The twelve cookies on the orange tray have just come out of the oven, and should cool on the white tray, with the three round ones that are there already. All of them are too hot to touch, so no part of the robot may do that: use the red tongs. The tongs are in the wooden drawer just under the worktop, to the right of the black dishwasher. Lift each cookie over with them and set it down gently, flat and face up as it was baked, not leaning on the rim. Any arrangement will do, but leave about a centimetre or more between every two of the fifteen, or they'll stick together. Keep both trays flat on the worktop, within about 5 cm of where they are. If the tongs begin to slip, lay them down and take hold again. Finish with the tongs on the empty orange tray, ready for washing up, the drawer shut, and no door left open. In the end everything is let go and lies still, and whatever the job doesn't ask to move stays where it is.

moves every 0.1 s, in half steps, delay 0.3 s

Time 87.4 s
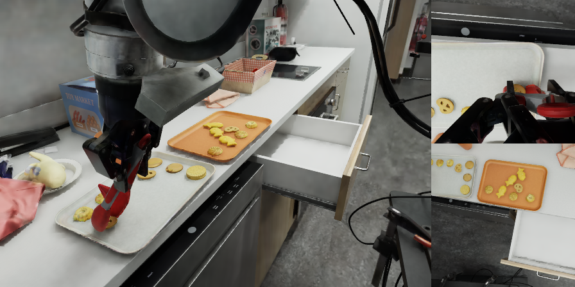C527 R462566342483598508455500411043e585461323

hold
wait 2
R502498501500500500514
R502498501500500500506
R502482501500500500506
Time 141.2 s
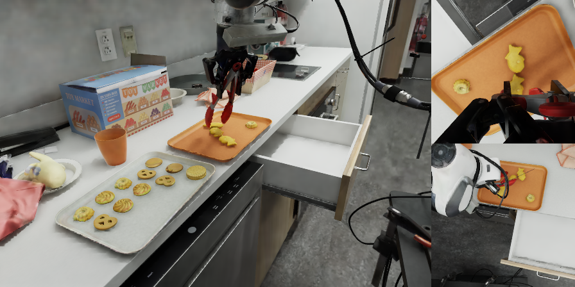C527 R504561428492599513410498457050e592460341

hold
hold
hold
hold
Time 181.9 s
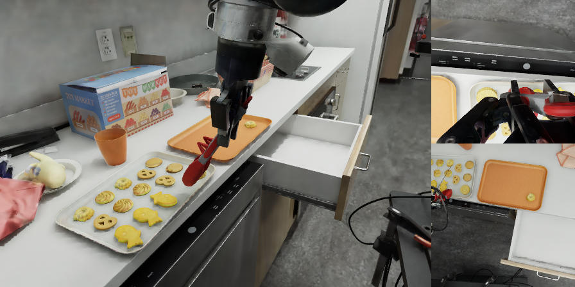C527 R500563366483599503459496409034e613451327

R493508506
R493508506
R493508506
R494506504
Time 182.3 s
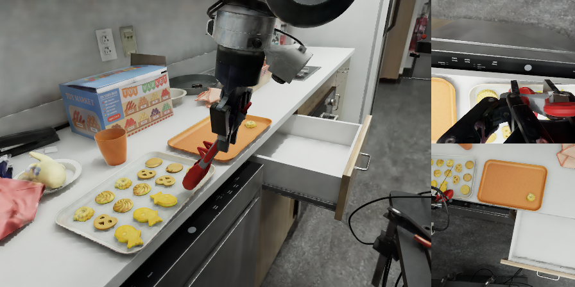C527 R500565367483599504458496409034e612451327

R493502501
R492500499
R492496499
R494496499
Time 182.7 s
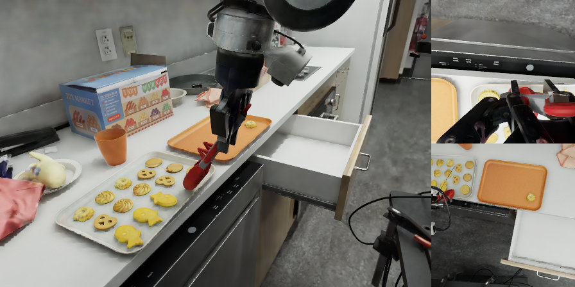C527 R500566368484599504458497409034e611451327

hold
hold
hold
hold
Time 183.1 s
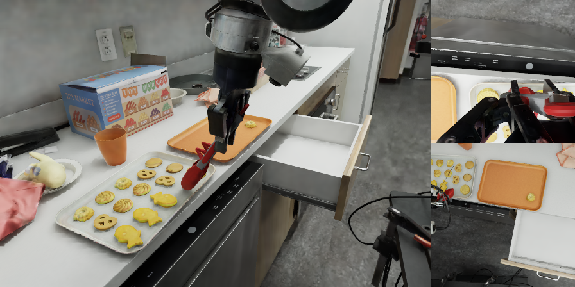C527 R499566368483599504458497409034e610451327

hold
hold
hold
hold
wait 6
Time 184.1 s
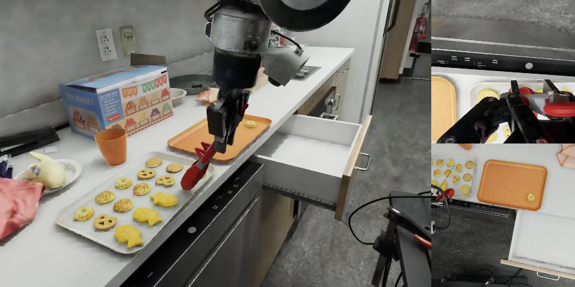C527 R499566368483599504458496409034e610451327

R500484500500498500516
R500468500500498500516
R512450518500500500513
R523434537
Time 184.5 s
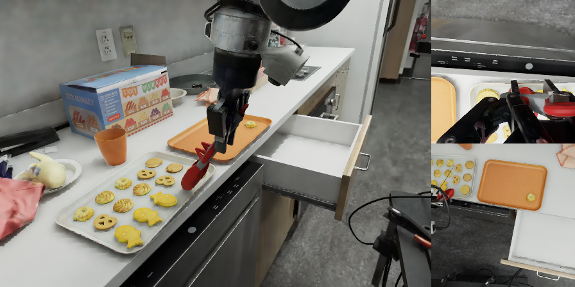C527 R499566367484599504458496409035e610451328

R549446576502502501500
R569462611
R584480636502502501500
R589492644503502499500
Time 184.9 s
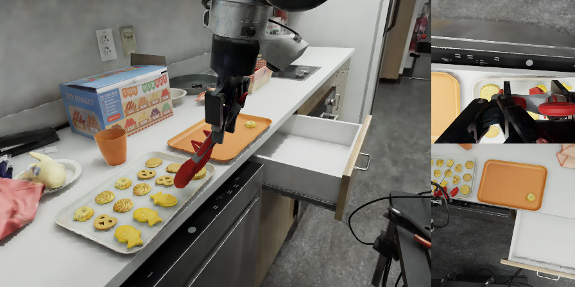C527 R499560370484599503457496410050e612451328

R589496640503504499500
R583496635
R577494632502502501500
R574494633502502501500
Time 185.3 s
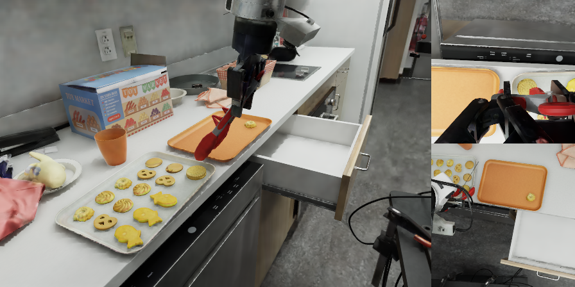C527 R510557391484599504454496411050e616451330

R573498637502502501500
R571502641500502500500
R570504644501502498500
R569504646501504498500
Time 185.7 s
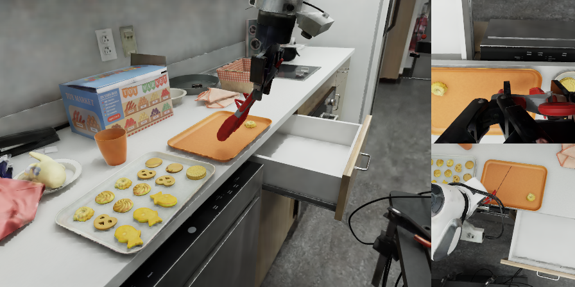C527 R523556411484599505451497413050e617451333

R565508645
R564512642503502497500
R544528607
R527542573
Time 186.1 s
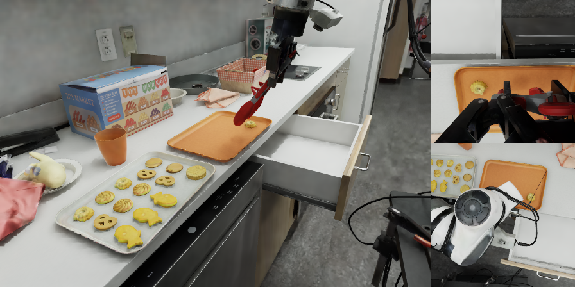C527 R535555431483598505449496414050e614452337

R509538539
R499526522
R499512517
R500504515
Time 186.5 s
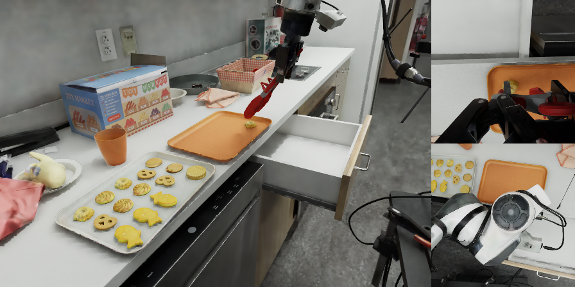C527 R542558446484599506447496415050e608455342

R501500512
R502502510
R502502505
hold
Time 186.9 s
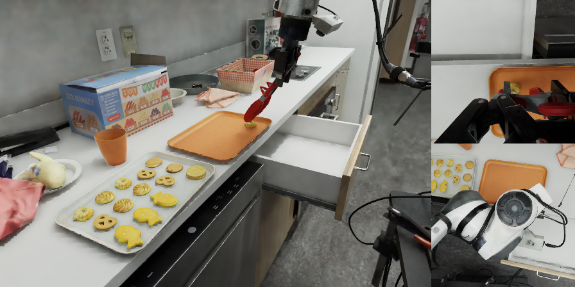C527 R542561447485599506448497415050e605456344

hold
R499502497
hold
hold
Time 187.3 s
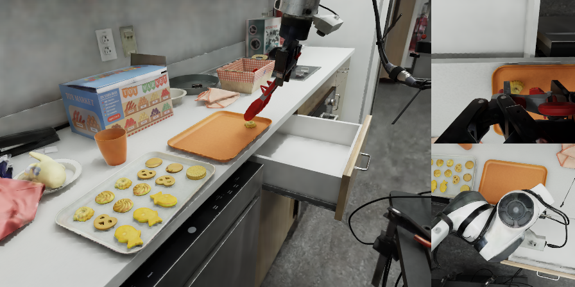C527 R542560448485599507448498414050e605456344

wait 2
R501512498
R502520496498502499500
R502528496
R501532498
R501532498
R503528499
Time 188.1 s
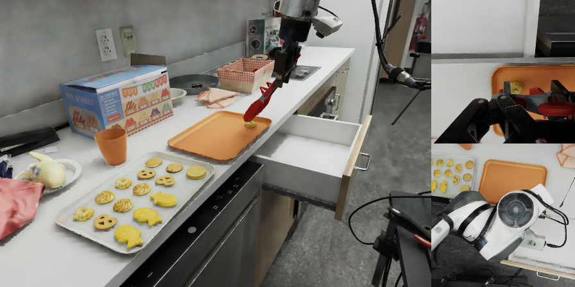C527 R542562448485599507448497415050e605456345

R503520499
R501510498
hold
hold
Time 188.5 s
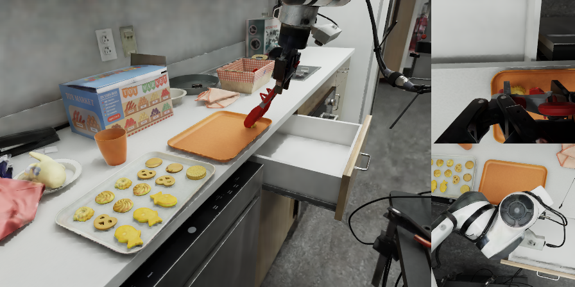C527 R542566448485599506447497415050e603457346

hold
R499500497500500500483
R499500497500500500483
R501500498500500500486
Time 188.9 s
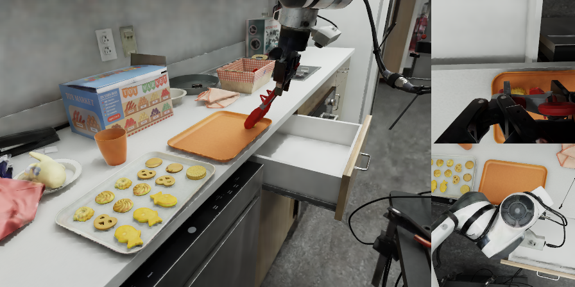C527 R542567448485599506447498415050e602458346

R501500498500500500488
R503484497500500500488
R503470497500500500488
R497444488
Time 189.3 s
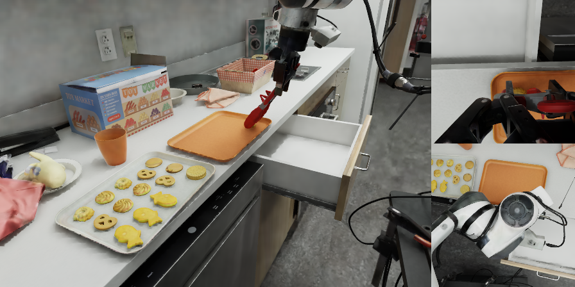C527 R542567448485599506447498415045e603457346

R493420477500498500490
R469424427498496499490
R446438380497494497490
R427460339497494497490
R421480317498496495490
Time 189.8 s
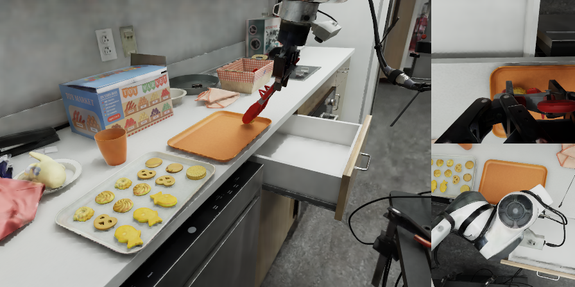C527 R541562447483598507448497414045e605456344

R428490313498496495490
R431492321
R434490329503498497490
R434490333503498499490
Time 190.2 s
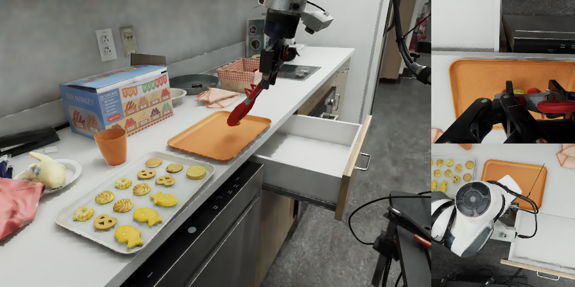C527 R527557426483598505452496412045e611453337

R433490335503496499490
R432492337
R432496343505498498490
R431500349505498498490
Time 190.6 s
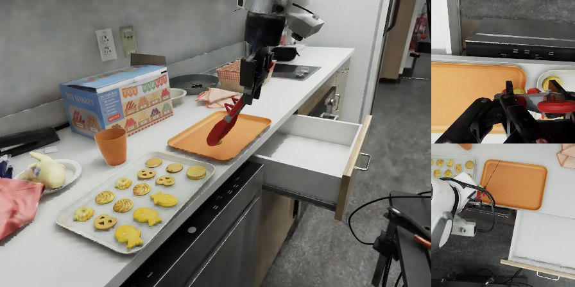C527 R514556399484599503456495410045e615451331

R452522391
R471542432505500498490
R492552479505502498490
R500552504504504495490
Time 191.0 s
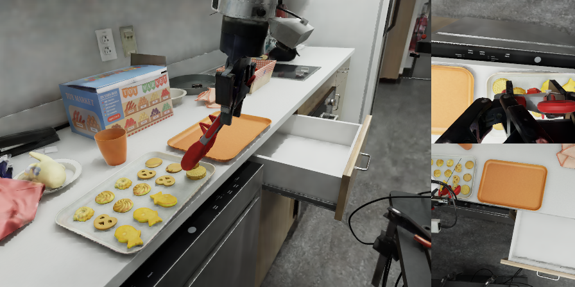C527 R501556373483599502459495409045e615451328

R501544512504504495490
R501536512503504497490
R500522511
R502512510
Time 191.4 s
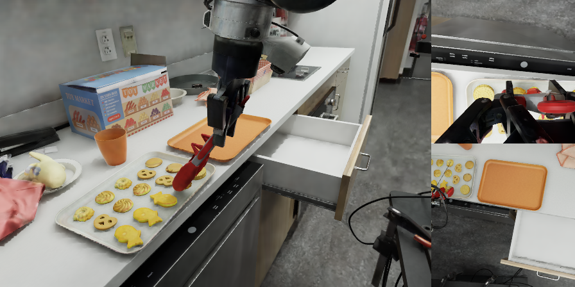C527 R499563366483599502460495408045e612451327

R502504510
R503502508
R503502508
R503502508
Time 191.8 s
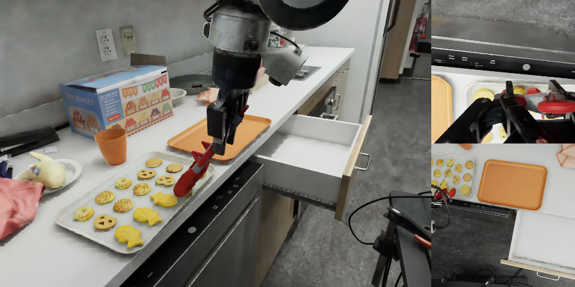C527 R498566366483599503460496408045e610451327

R501502507
R500502504
R500500500
hold
hold
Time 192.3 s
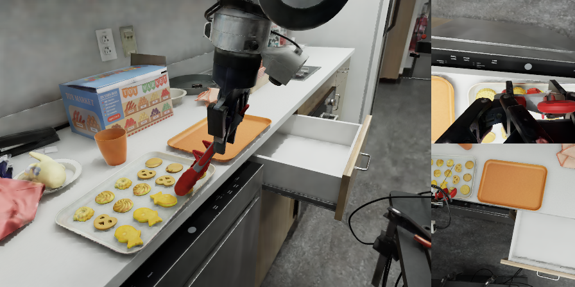C527 R499566368483599503459496409045e610451327

hold
hold
hold
hold
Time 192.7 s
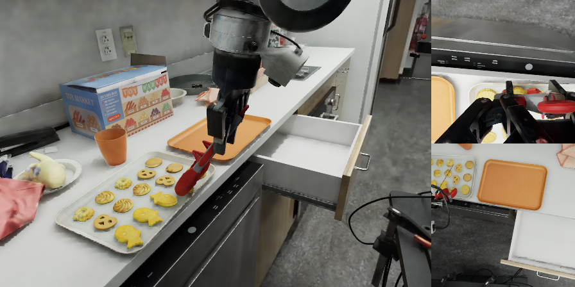C527 R499566367484599504459497409045e610451327

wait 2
R500500500500500500514
R500498500500500500505
R500484500500500500505
R500468500
R501440503500510500500
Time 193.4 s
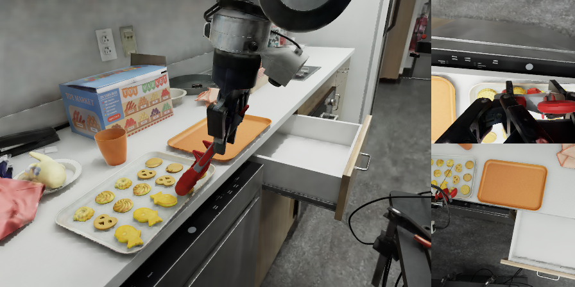C527 R499566367484599504459497409049e610451327

R504416502499522497500
R508402532498544499500
R511398559498560499500
R512426610498572499500
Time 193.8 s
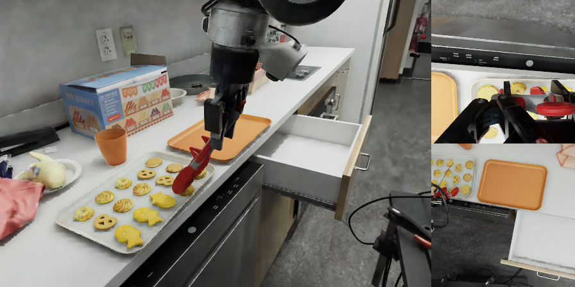C527 R498563368484599505456498410050e611451327

R514456652497576497500
R512484680497580497500
R505500692497580497500
R498508694498582495500
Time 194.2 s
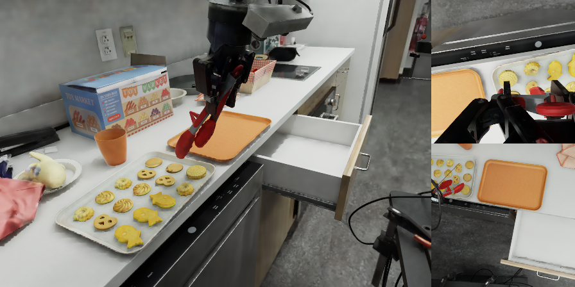C527 R498549378485598509432496427050e613451328

R490510690496580494500
R487508689495580496500
R483506687495580498500
R481512682494580499500
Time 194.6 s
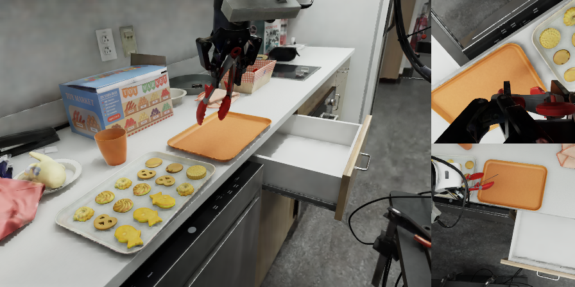C527 R502547407490598515408496461050e606453333

R479518677493576501500
R476546634493558501500
R475572596493542501500
R474582550494524499500
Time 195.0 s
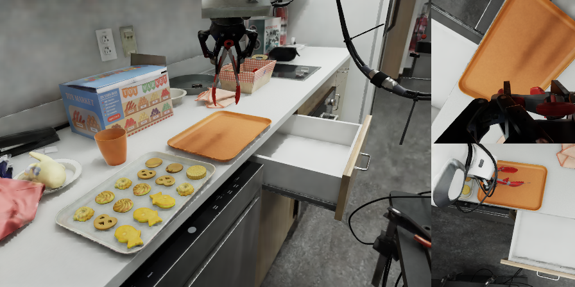C527 R504547435497598518400497502050e592461342

R476576520493512501500
R480548506492506503500
R483522503493504506500
R486506502495502507500
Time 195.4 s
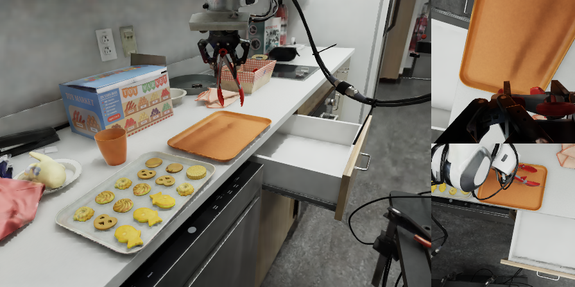C527 R503556450503598518403498523050e582470350

R488500501495502507500
R491502500495502507500
R494504499493502506500
R496506500494502504500
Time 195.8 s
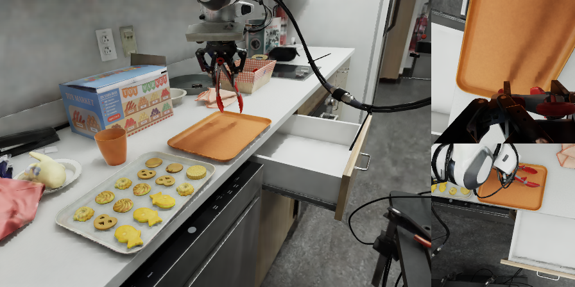C527 R502560451504598517403499524050e579473351

R496506500
R496506498
R497504497
R498500495
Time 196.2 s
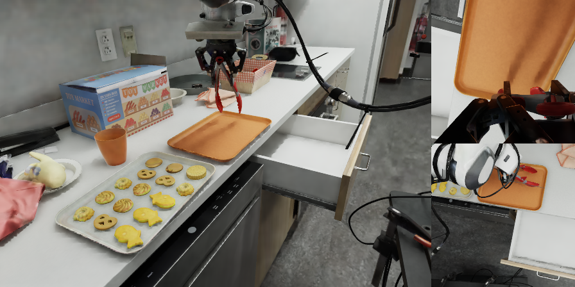C527 R501560451502599516403497526050e579473352

hold
hold
hold
hold
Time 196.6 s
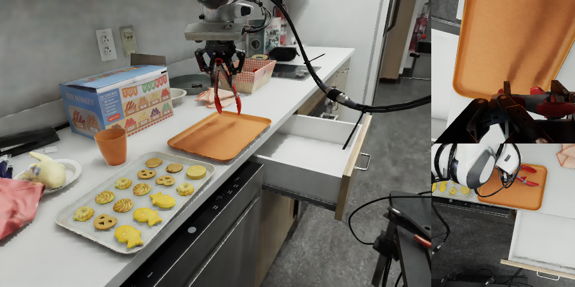C527 R500561451501599515403498526050e578474352

hold
hold
hold
R501514498502500501500
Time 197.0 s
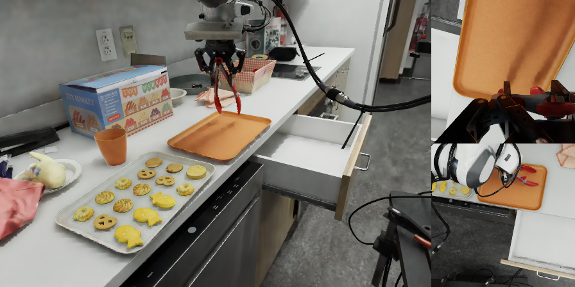C527 R500560451502599515403498525050e578474353

R500528496
R497550483504502502500
R493566471
R488576458505502502500
R487580446505504502500
R488584444505504502500
R490588448505504502500
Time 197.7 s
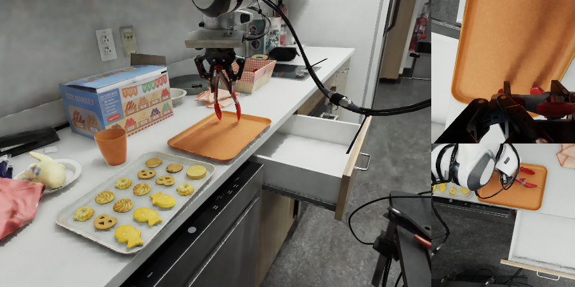C527 R500566448502599514403498524050e578475352

R495588461505504502500
R500586471505506502500
R502578481504506502500
R502572486504506502500
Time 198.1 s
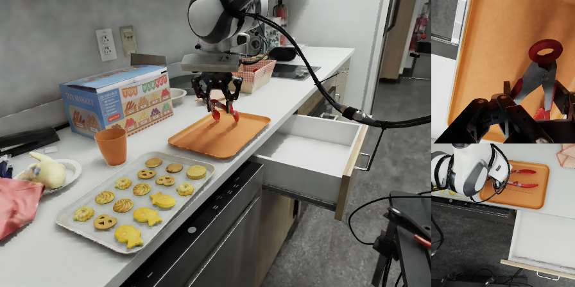C527 R497578440502599514403498524050e576475350

R500560491505504502500
R499552493505504502500
R500534496505504504500
R502520496505504504500
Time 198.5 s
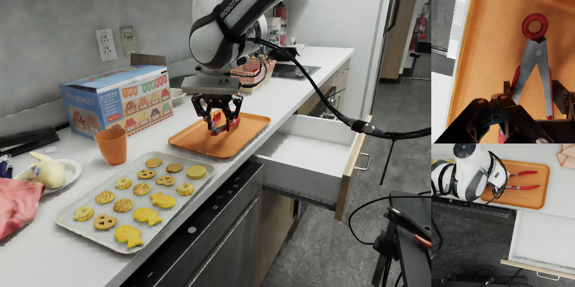C527 R497590437502599514403499524050e573478350

R502508496505504504500
R502504496505504502500
R502502496505504502500
R502502496505504502500
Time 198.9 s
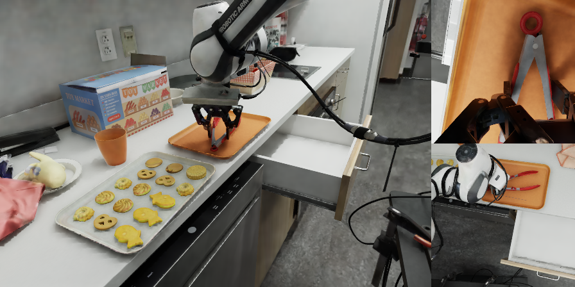C527 R497595437502599514403498524050e571480350

R504502495
R504500495
R506500496
R506498496
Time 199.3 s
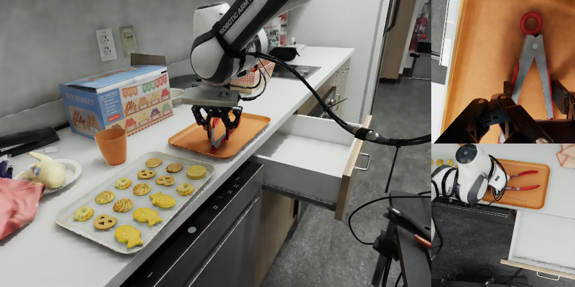C527 R496595437501599515403497525050e571480350

R506498496
R506498496
R505498498
R504498500
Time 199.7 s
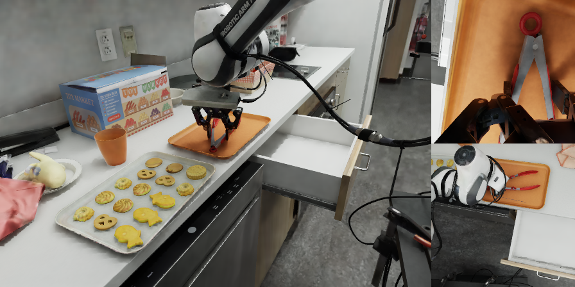C527 R496595437500599517403496526050e571479349

R504498502
hold
hold
R502498501498500499538
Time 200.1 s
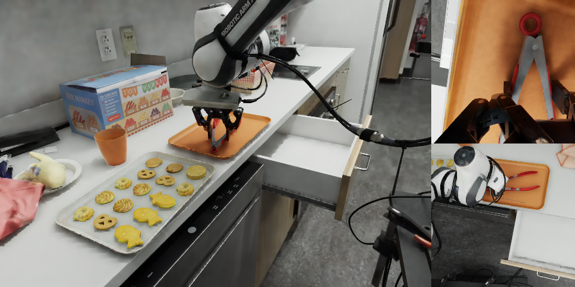C527 R496595436500599517403496526050e571479349

R502498501498500499538
R502498501498500499535
R501498503498500499526
R499480502500500500517
R499460502500500500508
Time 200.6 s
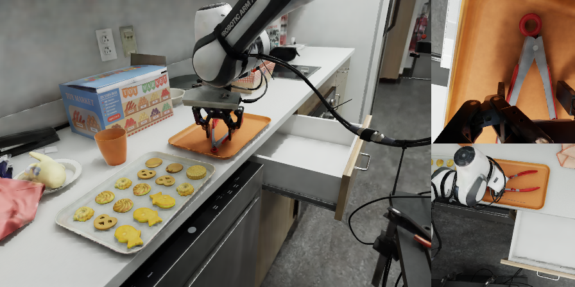C527 R497595436501599516403496526066e571479349

R502424501500494496500
R503394499498488490500
R542384490496470479500
R580388483497454468500
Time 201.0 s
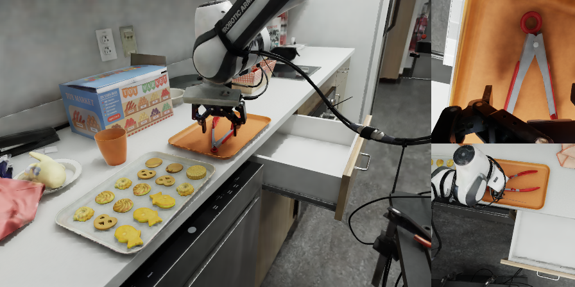C527 R497593436501599516403497525088e573477348

R630428472496446463500
R666466462495444463500
R688496450492444464500
R696510442491444465500
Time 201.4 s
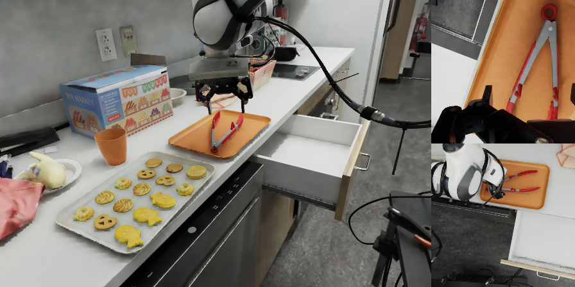C527 R505576436511598517401509512088e579471346

R696508438490444467500
R691506438490444469500
R687502438491444472500
R684502439491442472500
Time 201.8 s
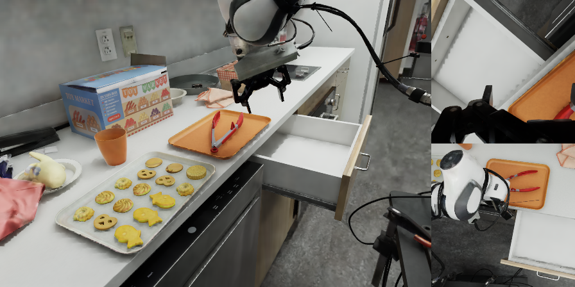C527 R534574433529594520406532487088e591461341

R682502440490442474500
R680502440490442474500
R679502441489444475500
R683500443488444473500
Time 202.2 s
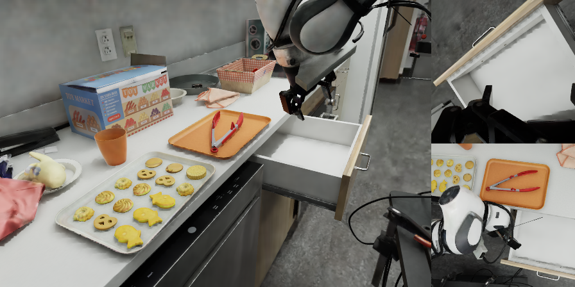C527 R565574427543586526422550464088e608454337

R665528448487442470500
R647556455488440468500
R589602467494450480500
R538640479497462492500
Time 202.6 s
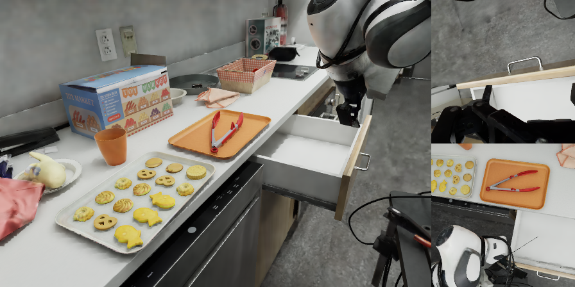C527 R595576420551578536445562444088e627450333

R505656493503478508500
R496664505507490514500
R496666514510498517500
R499668517511500520500
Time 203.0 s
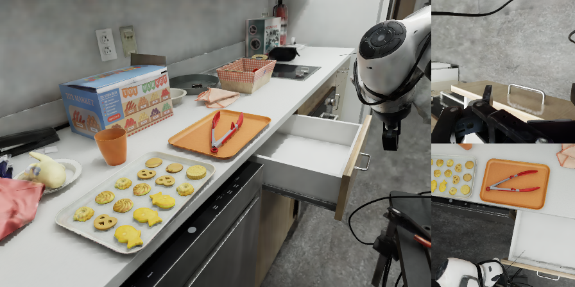C527 R610589415548573548468566432088e632451332

R499642522508502517500
R499620522503502512500
R496584520499502508500
R493554516498502505500
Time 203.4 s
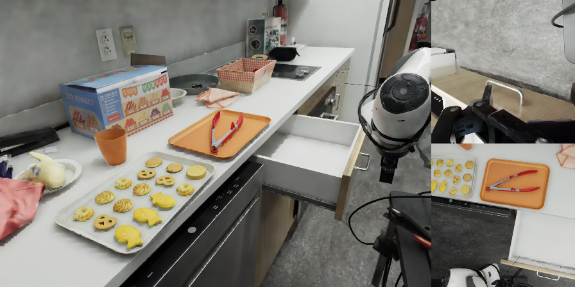C527 R610610413539573556464568436088e610455343

R492532514496502505500
R491518511496502505500
R491514509494502504500
R491512509494502504500
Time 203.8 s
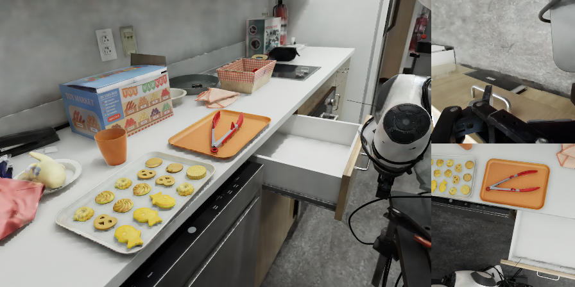C527 R610620414537573558462569438088e594463350

R494512508
R498510505
R499508502
hold
